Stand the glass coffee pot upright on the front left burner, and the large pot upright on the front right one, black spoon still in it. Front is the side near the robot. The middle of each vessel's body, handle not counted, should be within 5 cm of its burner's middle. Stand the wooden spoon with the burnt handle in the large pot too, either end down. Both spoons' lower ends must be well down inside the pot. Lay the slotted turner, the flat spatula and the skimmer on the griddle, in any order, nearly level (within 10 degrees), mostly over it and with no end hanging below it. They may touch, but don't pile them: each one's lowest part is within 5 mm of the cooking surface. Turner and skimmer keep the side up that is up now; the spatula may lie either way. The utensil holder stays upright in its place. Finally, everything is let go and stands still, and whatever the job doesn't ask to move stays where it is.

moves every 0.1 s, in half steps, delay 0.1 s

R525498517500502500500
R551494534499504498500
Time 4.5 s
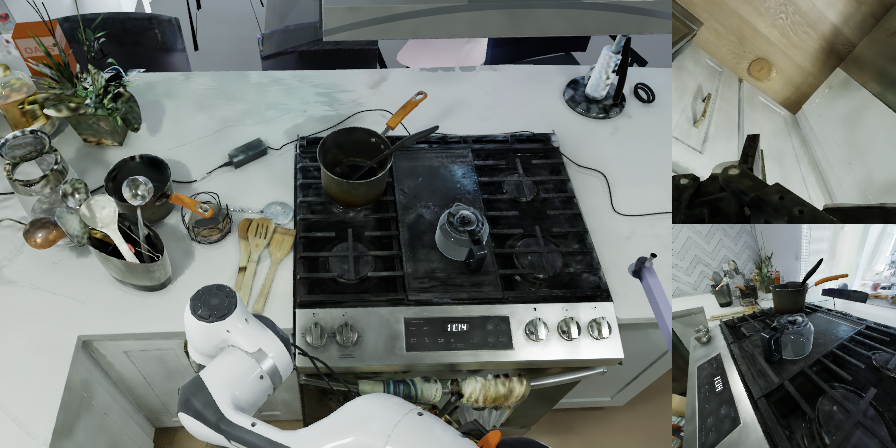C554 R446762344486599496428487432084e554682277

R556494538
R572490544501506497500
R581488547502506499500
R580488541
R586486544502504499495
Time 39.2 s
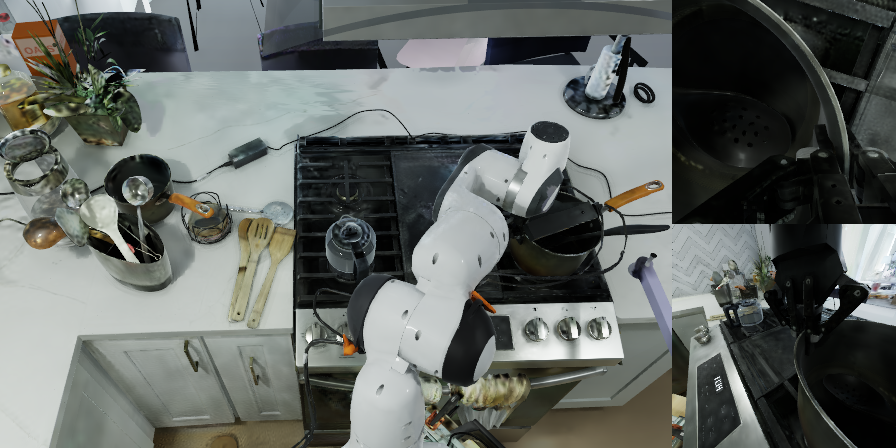C554 R610766438513599500406512468006e532681341

R514502503511498498494
R512504504509498499494
R509502503509498499494
R508500502507498500494
R508500502507498500494
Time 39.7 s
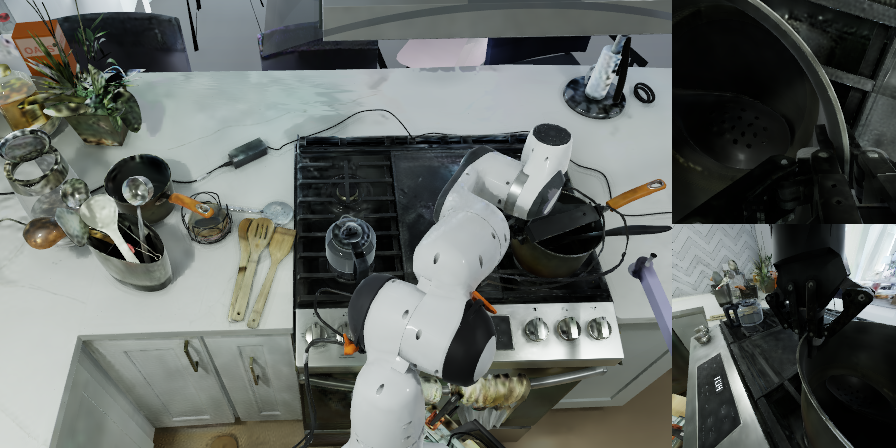C554 R611767438513599501406513468005e533681342

R508500502507498500494
R508500502507498500494
R507498500507498500494
R504498499
hold
R496498498
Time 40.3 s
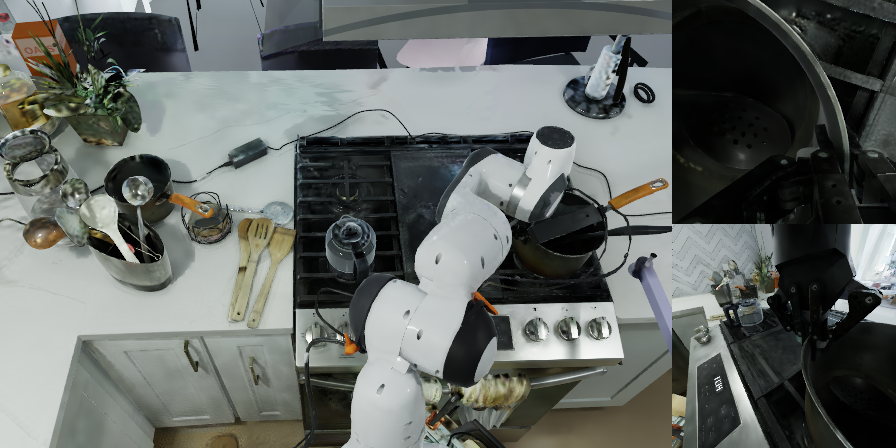C554 R613767438513599503406514468005e533681341

R494498499
R494498499
R494498499
R494498502
R494498502
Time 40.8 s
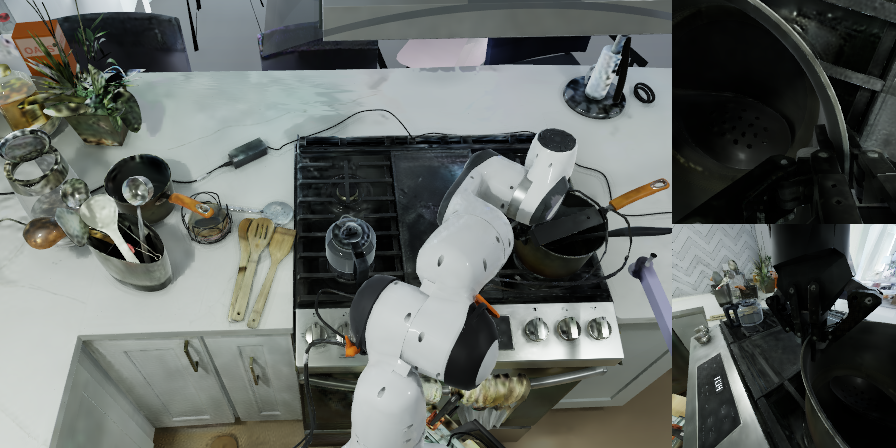C554 R613767438513599505406514468005e533681340

R494498502
R494498502500500500536
R496498501500500500536
R497498499498502501535
R497506488494502502526
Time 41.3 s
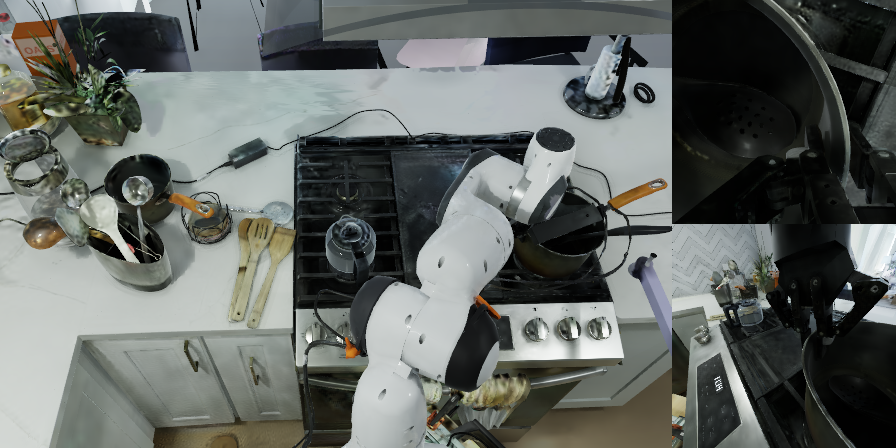C554 R613766440514599507407516467021e533680340

R498514487492502503516
R498516487492504503507
R498514489494504502500
R500512493
R502508496
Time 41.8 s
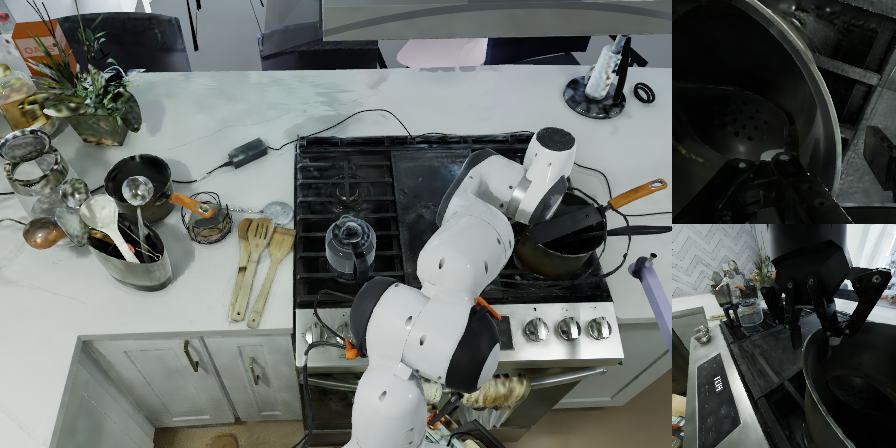C554 R612766439513599506407514467041e533680339

R503504498
R504500499
R504498499
R503496501
R503496501
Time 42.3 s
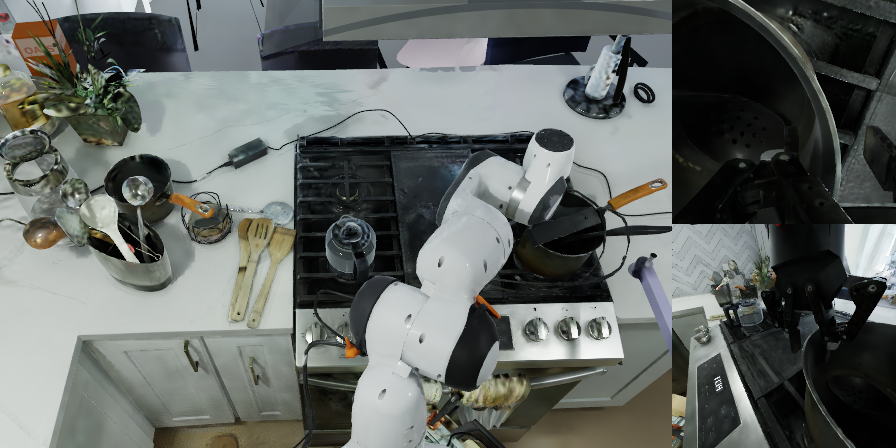C554 R612767438513599504406514468041e533680340

R501496502
R499496503
R499496503
R499496503
R499498503
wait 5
R496466498
R491434497
